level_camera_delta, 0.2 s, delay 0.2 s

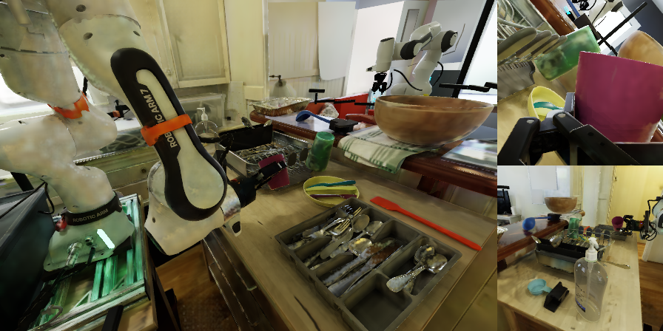R 62 264 500, 73 -3 69, 44 -75 -50, 72. Camera 425, -3 44 90, 100 6 0

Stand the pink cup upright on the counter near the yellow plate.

R498556489554520545460
